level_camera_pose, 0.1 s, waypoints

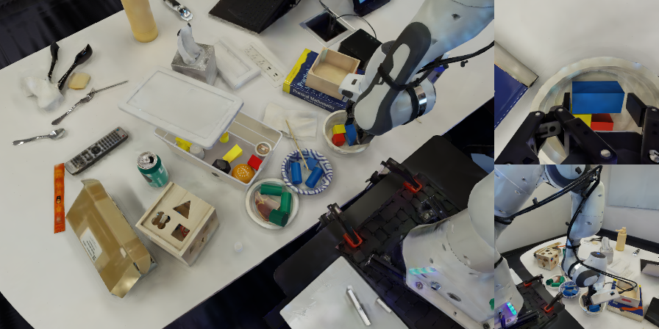R 331 859 542, 0 100 0, 21 0 -98, 69. Camera 896, 0 89 45, 100 0 0
R583715386500600500521500402069

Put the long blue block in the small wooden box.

R583716386500600500521500402068
